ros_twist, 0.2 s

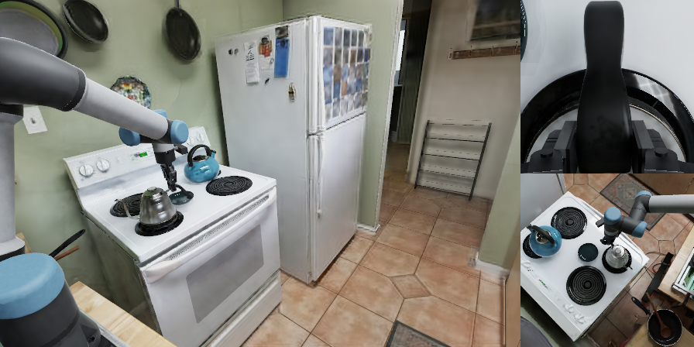R 254 -541 141, 0 0 -100, -93 38 0, 26. Camera -584 60 550, 51 -77 -37, -85 -53 -7

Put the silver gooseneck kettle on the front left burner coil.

twist: {linear: {x: -0.001, y: -0.001, z: -0.024}, angular: {x: 0.00, y: 0.00, z: 0.00}}
gripper: {position: 0.000}
